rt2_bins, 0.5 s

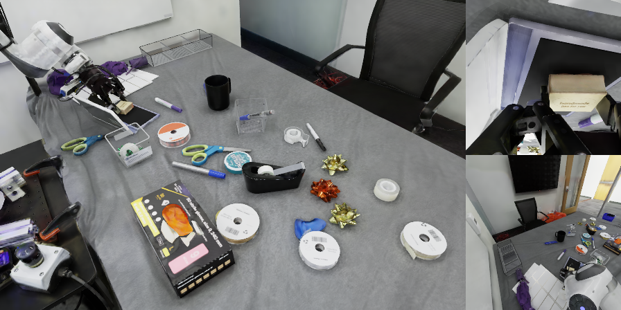R 454 277 28, 37 -54 -76, 83 56 0, 52. Camera 265 -724 608, 40 62 -67, 81 -58 -5

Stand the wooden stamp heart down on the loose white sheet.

0 140 170 147 128 128 148 219
